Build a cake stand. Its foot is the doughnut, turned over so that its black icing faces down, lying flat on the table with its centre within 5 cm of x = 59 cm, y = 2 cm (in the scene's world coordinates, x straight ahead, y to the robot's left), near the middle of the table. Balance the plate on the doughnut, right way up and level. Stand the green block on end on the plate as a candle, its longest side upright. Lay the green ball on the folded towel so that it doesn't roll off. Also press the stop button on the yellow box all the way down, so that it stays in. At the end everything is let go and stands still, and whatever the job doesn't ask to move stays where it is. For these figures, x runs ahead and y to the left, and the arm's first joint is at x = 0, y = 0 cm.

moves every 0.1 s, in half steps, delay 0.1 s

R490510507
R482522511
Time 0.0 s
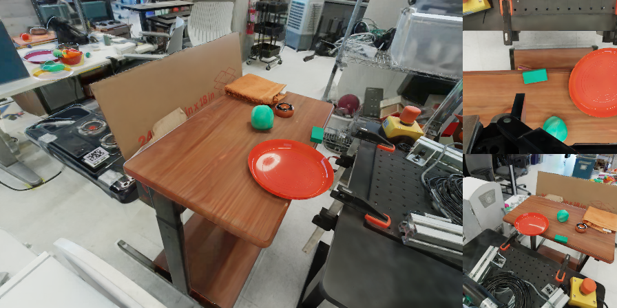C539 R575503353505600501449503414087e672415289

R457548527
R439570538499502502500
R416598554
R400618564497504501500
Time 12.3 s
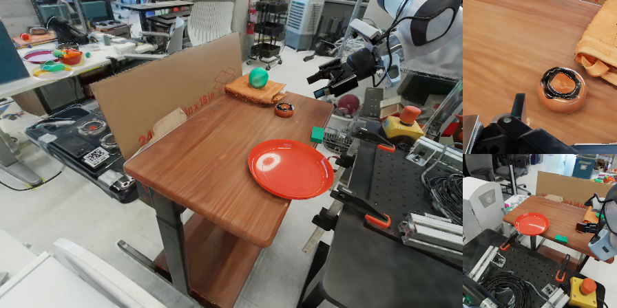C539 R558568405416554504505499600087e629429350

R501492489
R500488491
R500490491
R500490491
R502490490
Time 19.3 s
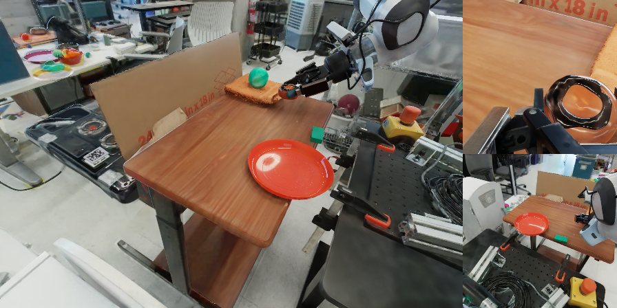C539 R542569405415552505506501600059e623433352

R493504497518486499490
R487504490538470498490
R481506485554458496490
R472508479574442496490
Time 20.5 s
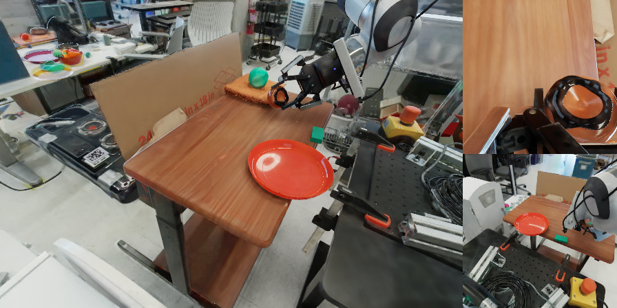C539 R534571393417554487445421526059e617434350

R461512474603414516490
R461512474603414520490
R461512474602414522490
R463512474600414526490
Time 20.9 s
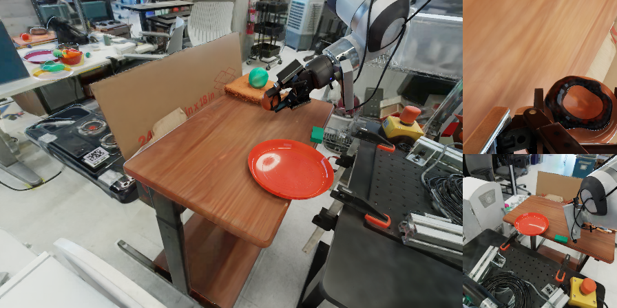C539 R529572388419555479455419461059e614435349

R463512474599414528490
R461512474598414531490
R461512475599414534490
R462514476592418535490
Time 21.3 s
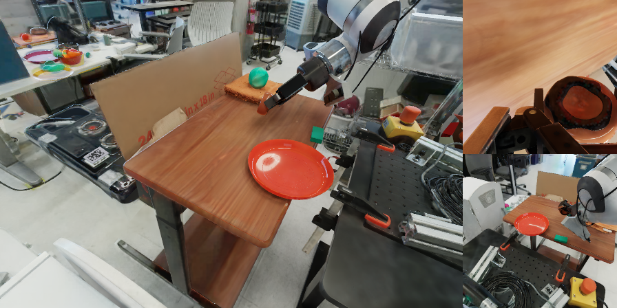C539 R525572382422555471494446416059e611437349

R463516479585422535490
R469524486570436530490
R473530492558450527490
R478538499540466518490
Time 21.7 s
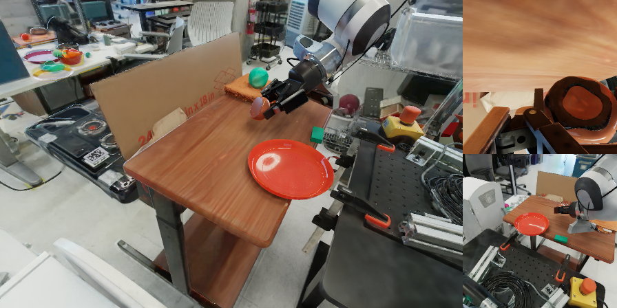C539 R521574378425555464533484407059e608439349

R483540503525480512490
R486538507516488507490
R486534507511492505490
R485526509509496504490
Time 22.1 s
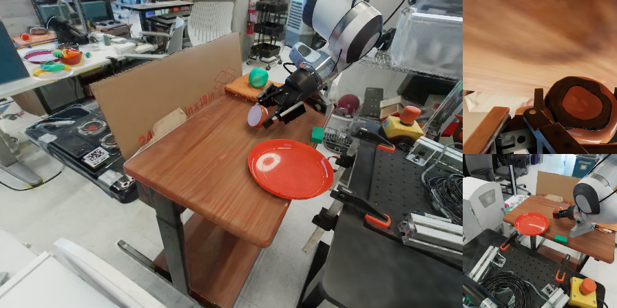C539 R520579377426556462543496410059e606443351

R485520509507498503490
R484514510507498503490
R484508510507498503490
R484506510507498503490
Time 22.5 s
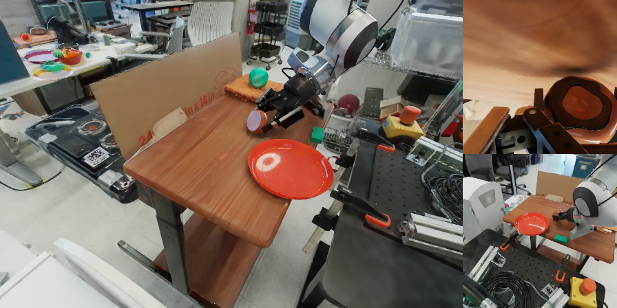C539 R520582377426556462544496410059e605445352

R487504509507498503490
R488502508507498503490
R488502508507498503490
R488502508507500503490
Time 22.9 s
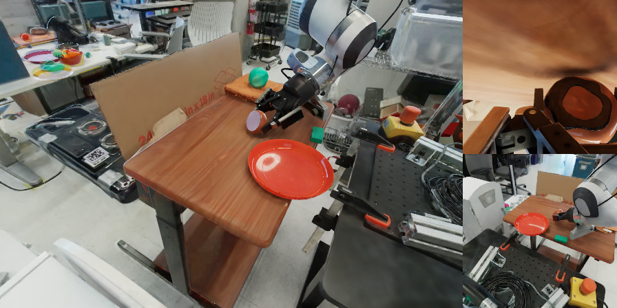C539 R520583377426556462544497410059e605445352

R489502506
R491504505
R494504504
R498504504
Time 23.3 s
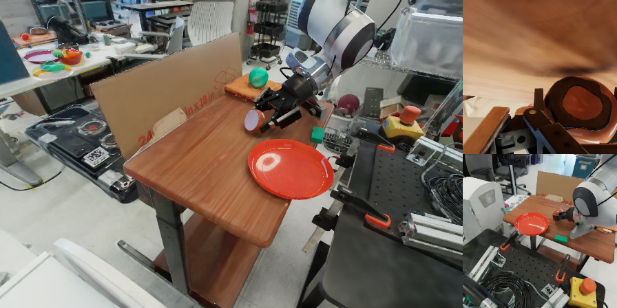C539 R519582377426555462545500411059e604446352

hold
hold
hold
hold
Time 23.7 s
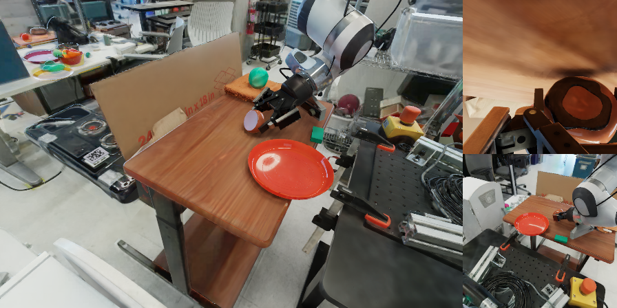C539 R518583378425555463544500410059e604446352

hold
hold
hold
R499498497498500499528
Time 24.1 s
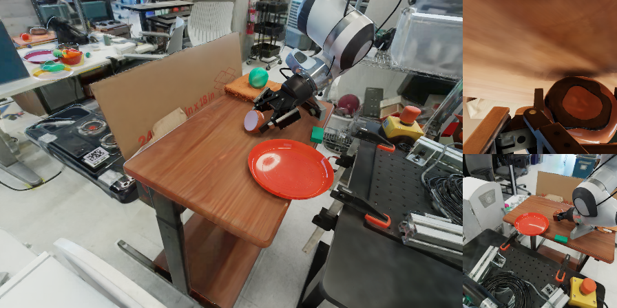C539 R519583378426556463544500410059e604446352

R499498497498500499528
R499498497498500499528
R500498500498500499522
R500498500498500499513
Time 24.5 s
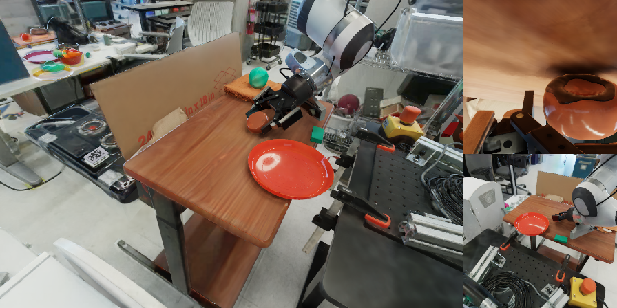C539 R519583378426556463544500410078e604446352

hold
R502488501
R505480502496502498500
R512460503494504495500
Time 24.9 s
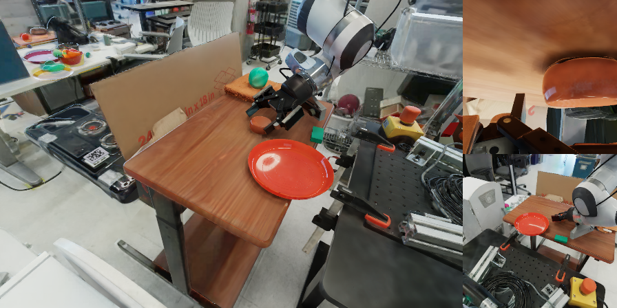C539 R518583378426556463544500410087e604446352

R517442506489506491500
R528430502476516480460
R537424497465524471460
R545436488449538457460
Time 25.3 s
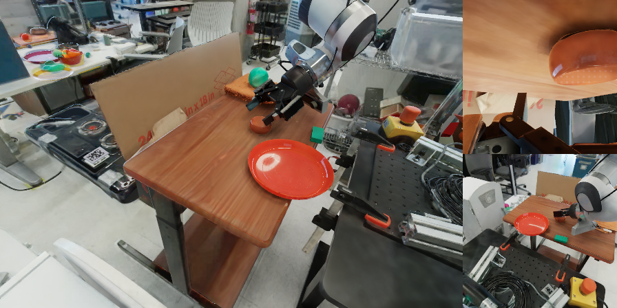C539 R518577380426557463538490408080e606443350

R549450480436550447460
R549468474426562436460
R549480470422570429464
R546486471424572430473
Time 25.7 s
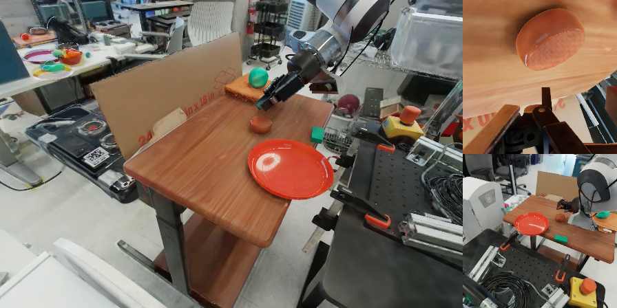C539 R522571380432563462507454411044e609436345

R539488476443556446483
R541488477442560443491
R542488480443566441500
R539490482454554451500
